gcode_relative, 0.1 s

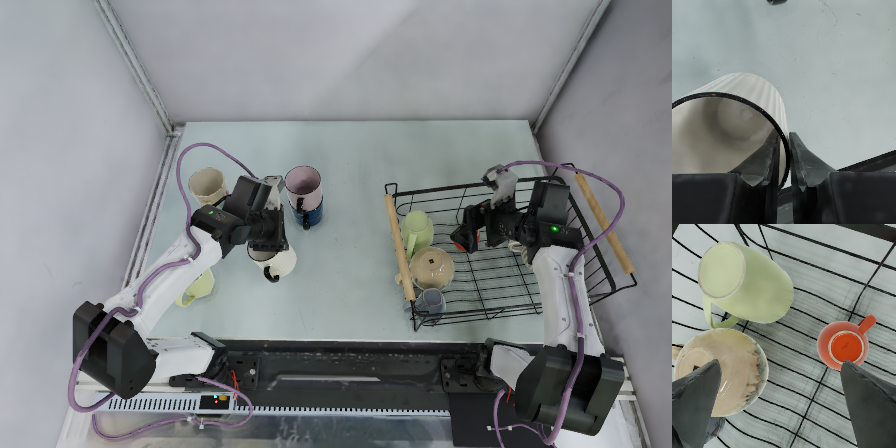R 284 -265 177, 62 52 -58, 54 -83 -17, 85. L 252 149 152, 46 -32 -83, -16 -95 28, 5. Camera -174 -3 966, 51 4 -86, 2 -100 -3

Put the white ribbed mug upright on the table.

T1 G91 G1 X6.9 Y-6.9 Z-7.0 A-1.8 B-1.0 C1.5 S84.6
T2 G91 G1 X0.9 Y6.0 Z-4.2 A2.6 B-0.2 C-0.2 S0.6
